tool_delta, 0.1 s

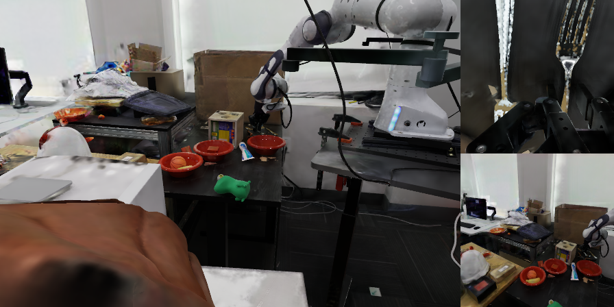R 147 541 1597, -11 98 14, -81 0 -59, 27. Camera 558, 0 39 92, 100 0 0

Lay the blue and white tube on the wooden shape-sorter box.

R512504459500500500499
